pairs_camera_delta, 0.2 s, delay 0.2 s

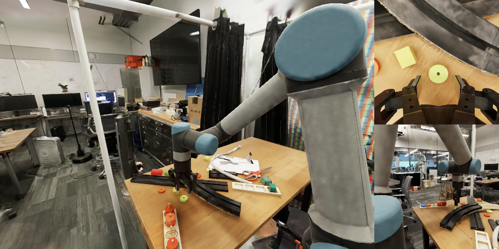R -16 290 684, 3 97 26, 93 7 -37, 48. Camera 512, -3 -97 -25

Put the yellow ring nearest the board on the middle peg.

position x=+0 y=+3 z=+1 rotation rx=+0.0 ry=+0.1 rz=-0.2 grip=+1
